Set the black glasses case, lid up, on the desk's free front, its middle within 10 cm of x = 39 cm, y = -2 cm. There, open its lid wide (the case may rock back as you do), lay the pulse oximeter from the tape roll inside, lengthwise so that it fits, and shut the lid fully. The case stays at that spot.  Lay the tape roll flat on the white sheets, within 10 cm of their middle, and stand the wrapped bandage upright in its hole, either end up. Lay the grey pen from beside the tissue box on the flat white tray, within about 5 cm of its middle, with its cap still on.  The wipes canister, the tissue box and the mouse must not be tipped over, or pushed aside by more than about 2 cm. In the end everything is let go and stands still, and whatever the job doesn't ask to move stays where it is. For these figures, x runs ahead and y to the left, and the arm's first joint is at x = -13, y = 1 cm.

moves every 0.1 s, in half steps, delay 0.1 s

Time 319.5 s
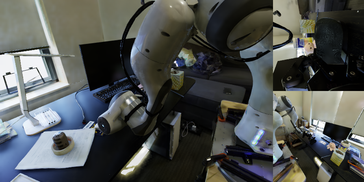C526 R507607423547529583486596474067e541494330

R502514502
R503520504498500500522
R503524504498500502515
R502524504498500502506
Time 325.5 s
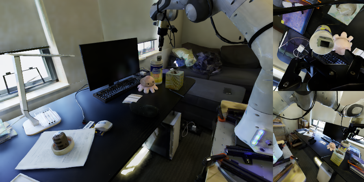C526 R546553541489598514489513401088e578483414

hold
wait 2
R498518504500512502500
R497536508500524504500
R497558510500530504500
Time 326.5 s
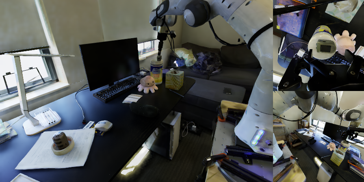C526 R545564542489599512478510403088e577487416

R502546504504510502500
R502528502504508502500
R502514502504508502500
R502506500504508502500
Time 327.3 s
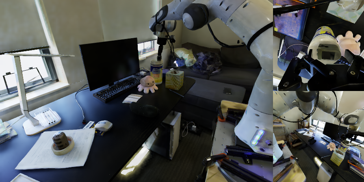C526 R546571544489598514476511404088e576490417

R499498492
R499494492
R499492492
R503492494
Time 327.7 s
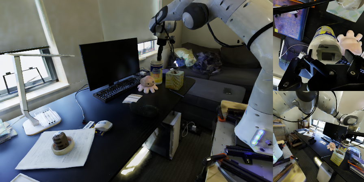C526 R545571543489598515473512404088e575489417

R504496497
R506500499
R504502500
hold
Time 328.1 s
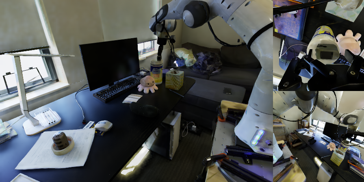C526 R546570542489598515473511404088e575488416

hold
hold
hold
hold
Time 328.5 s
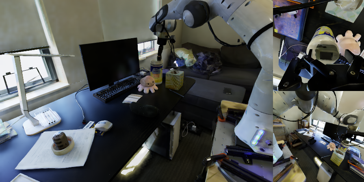C526 R545571542490598515474511404088e575488416

R500500504500500500460
R500500504500500500460
R500500504500500500460
R500500504500500500460
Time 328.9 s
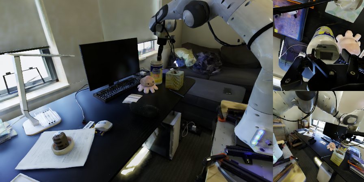C526 R546571542490598515474511404071e575488416

R500500504500500500460
R500500504500500500460
R500500504500500500460
R500500504500500500460
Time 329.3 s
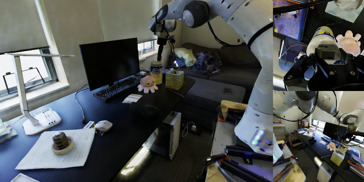C526 R545571542490598515473511404061e575488416

hold
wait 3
R502474502
R500444500
R495424473500492500490
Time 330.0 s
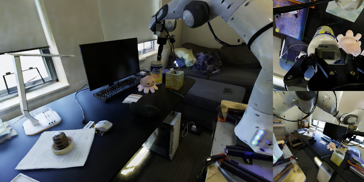C526 R545569543489598516473512404061e576487416

R491414444498484500490
R480438385496468500490
R472468333494454501490
R467500293492444501490
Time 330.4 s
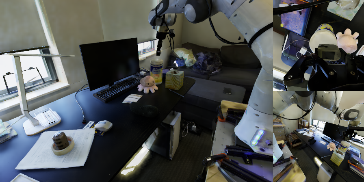C526 R543559540490598517481515403061e576482412

R465520274494438503490
R466540266494436503490
R468550264494436503490
R469560271496436503490
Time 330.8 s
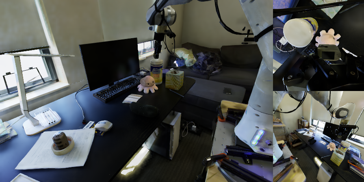C526 R535561516487599511508512401061e577467397

R469564277496438503490
R469570287496438503490
R470574295496438503490
R471578303498440504490
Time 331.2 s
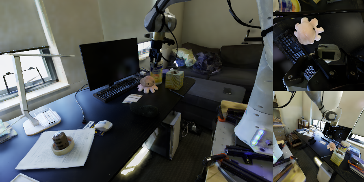C526 R526571488485599504537509407061e581458386

R473580309498440502490
R472582313498442502490
R472580315498442502490
R471580321498444502490
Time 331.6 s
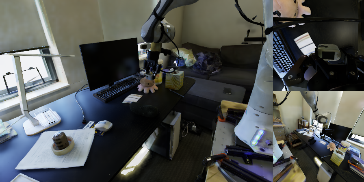C526 R518584463486599497562506422061e581456381

R471578325498444504490
R478568346498450504490
R484560367498458504490
R497544407500470504490
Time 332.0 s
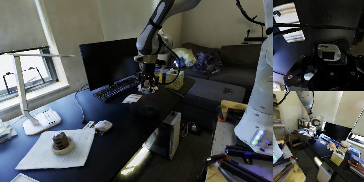C526 R510596439488599492580505441061e578456377

R506532436500478502490
R514520463500486502490
R519512480500492502490
R520510486
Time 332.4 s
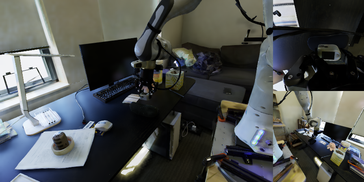C526 R507600430489599490586505450061e576456376

R520508488
R520508488
R520508488
R520508488
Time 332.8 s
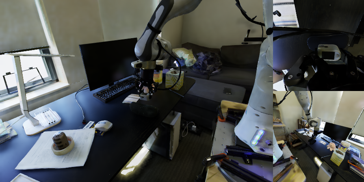C526 R507600429489599490587505450061e576456376

R515502490
R509498493
R502492496
R498490498
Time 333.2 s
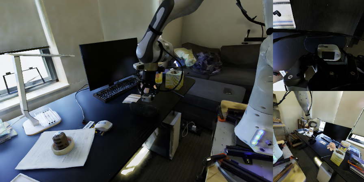C526 R510602428489599490587505451061e576456376

R498490498
R500492498
R500496498
hold
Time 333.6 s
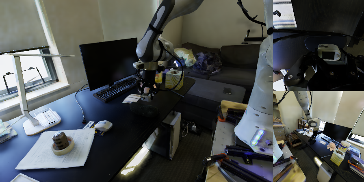C526 R509601428488599490587506451061e577456375

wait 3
R495524491500496500490
R490548483498490500490
R486568480500488500490
R484586486500488500490
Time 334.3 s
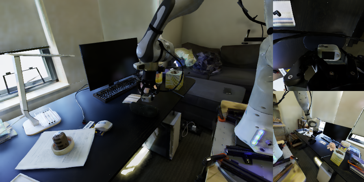C526 R509602426488599489588506453061e576456375

R486588498502492498490
R489584507
R488574515
R484568518
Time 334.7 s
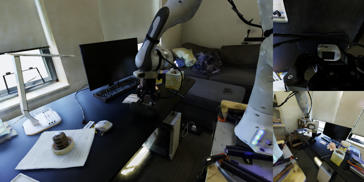C526 R510613423490599489590504457061e570460378

R482562518
R480558518
R480546516
R480534516
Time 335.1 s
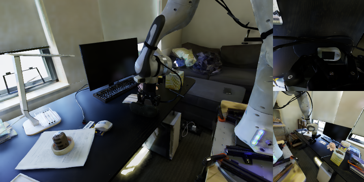C526 R510619423490599489590504457061e567463380

R480524514
R480518514
R482516512
R487516510
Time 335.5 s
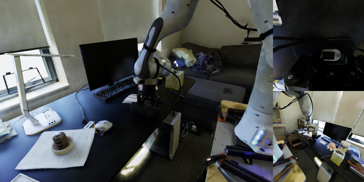C526 R509621424490599489590505457061e566465382

R491514507500500502514
R496510503500500502514
R498504502500500500514
R500500500500500500508
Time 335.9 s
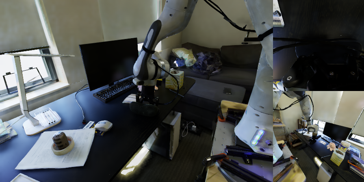C526 R508623425489599489590506457071e565467384

R500496498
R502496498
R502496496
R502496496
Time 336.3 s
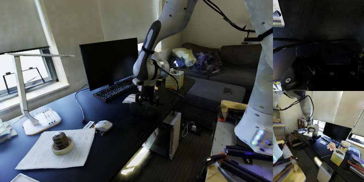C526 R507623425488599489590506457075e564467384

R502496496
R502496496
R502496496
R502496496
R502496496
R502496496
R502496498
R502496498
R502496498
R504496498
R504496498
R504498497
R504498498
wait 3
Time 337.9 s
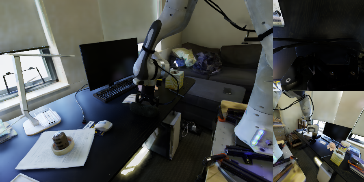C526 R508622425488599489590506457075e565466383

hold
R502472502
R502442504
R503404504
R506374501
R502366484500500496500
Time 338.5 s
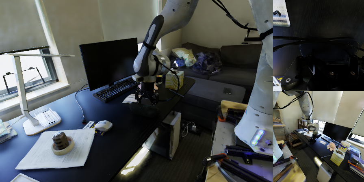C526 R507615427488599490590507457075e568463381

R498368468501500494500
R484410432505500489500
R471450406510500485500
R463492393514500484500
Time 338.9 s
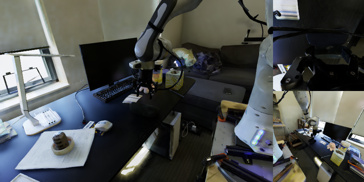C526 R505597422491599492591505458075e578455373

R459516390514500482500
R472550428512502485500
R482576468509502491500
R498588518507504495500
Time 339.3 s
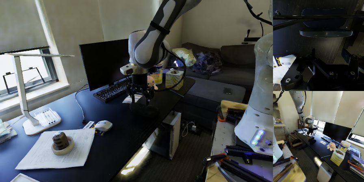C526 R500598405498600497591500459075e577454367

R506592549506504497500
R512568570
R514540582
R514524588
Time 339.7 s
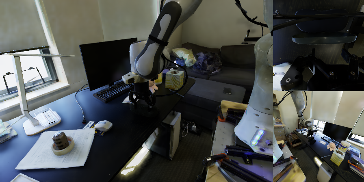C526 R503608408501600499590499457075e571457369

R513516592
R514530588
R512546582
R504556569
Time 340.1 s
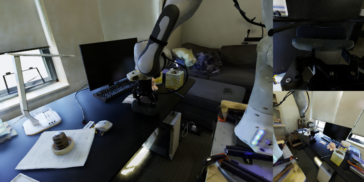C526 R509609420501600500590499457075e571458373

R497562556
R487552539
R481540526
R476528517
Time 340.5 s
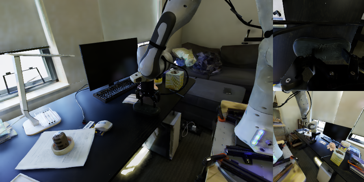C526 R511614425502600501590499457075e569461377

R474520513
R480516512
R489512511
R495508507
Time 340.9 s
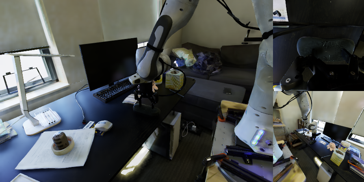C526 R509616426500600500591500458075e567463378

R500504502
R500504500
R500504500
R500472500
R500440502
R516408514498516502491
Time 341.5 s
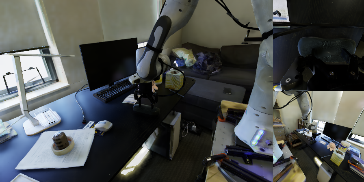C526 R507615427499600501591501458075e568462378

R541382525498532502491
R576390539494558501479
R601410544494574501486
R618436544492586503476
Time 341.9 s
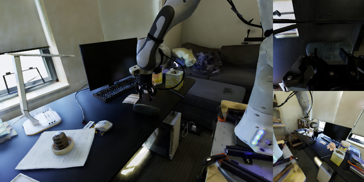C526 R510605435497600501583503444059e573459378

R622456539490590503487
R618466536489592505485
R613468536491592505493
R607470535491592507493
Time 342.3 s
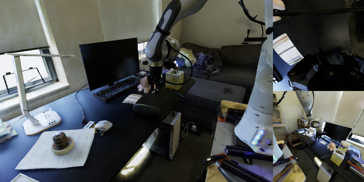C526 R525600447495600501551503414039e580455379

R603472535493592509500
R598478536495594509500
R598482540497594510500
R596488542499594510500
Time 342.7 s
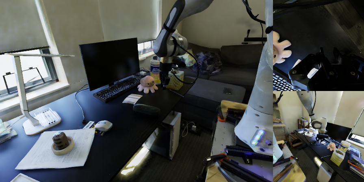C526 R540599458492600502508502400033e584454381

R596492542501592510500
R595498544501592508500
R595506546501592508500
R593512549501592508500
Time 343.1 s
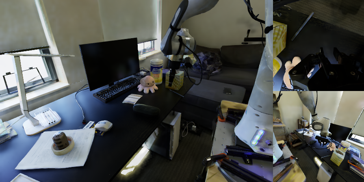C526 R555598468489599507463503407033e587454384

R592518553501592506500
R585520550501586506500
R575518549502580504500
R552512538502560504500
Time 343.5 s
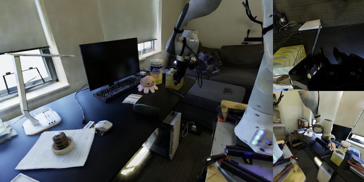C526 R569601477489599513427502432033e587456387

R535506528502546502500
R516502516500528502500
R505498507500518502500
R500494500500512502500
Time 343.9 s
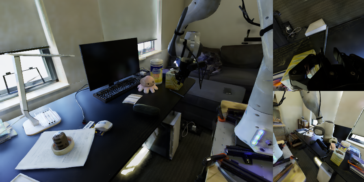C526 R575603482492598516415501448033e585458391

R498494498500508502500
R498492496500508502500
R498494496500506502500
R499494494
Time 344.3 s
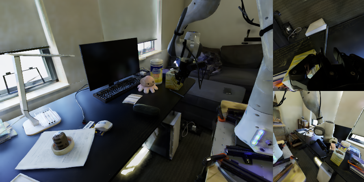C526 R575603482492598517413501450033e585459391

R499494494
R499494494
R499494494
R499494494
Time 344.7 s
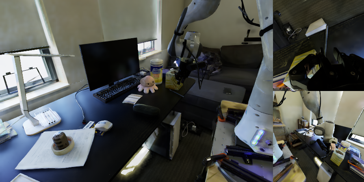C526 R575603482492598517412501452033e585458391

R499494494
R499494494
R499496494
R501498492
R501498492
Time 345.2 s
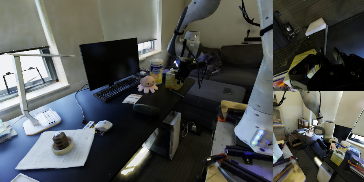C526 R575602482491598517412501452033e585458390

R503500494
hold
hold
hold
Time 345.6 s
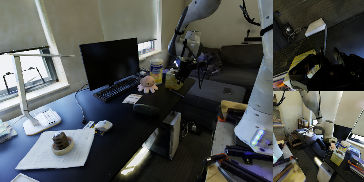C526 R575602481491598517412500452033e585458390

hold
R496528503
R491556505
R491584505
R497606510
R502608514
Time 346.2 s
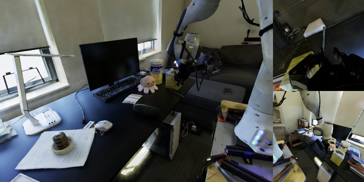C526 R574608479490598517412500452033e584460393

R501602522
R499584526
R497570526
R495552524
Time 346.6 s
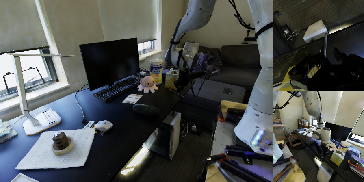C526 R575618479492598516412501452033e582466400

R493540521
R494532519
R494528517
R494528517
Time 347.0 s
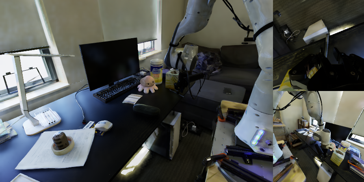C526 R574621480492598516412501452033e581468402

R494530515
R496532516
R496532516
R496530516
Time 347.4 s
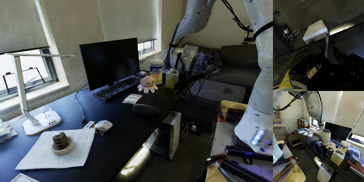C526 R574622480492598517412501452033e581469403

R496528516
R496526516
R496526514
R498524514
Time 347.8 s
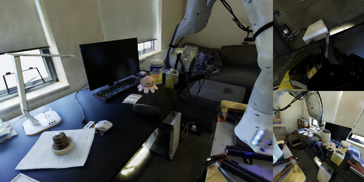C526 R574623481492598517412501452033e581470404

R499518510
R499510506
hold
hold
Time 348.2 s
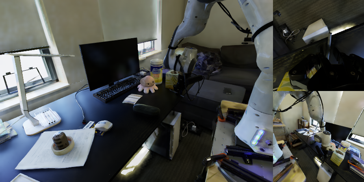C526 R574626482491598517413500452033e581472406

R500500496
R500498496
R500498496
R500500496
R500500496
R500498496
R500500496
R500500496
R500500496
R500500496
R500500496
R500500496
R500500496
R500500496
R500500496
R500498496
R500500496498500500467
R500500496498500500467
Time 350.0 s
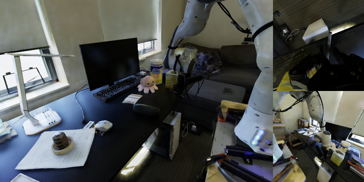C526 R574626483491598517413500452032e581472406

R500500496498500498469
R502500496498500498479
R504500497498500498490
R504500498498500500493
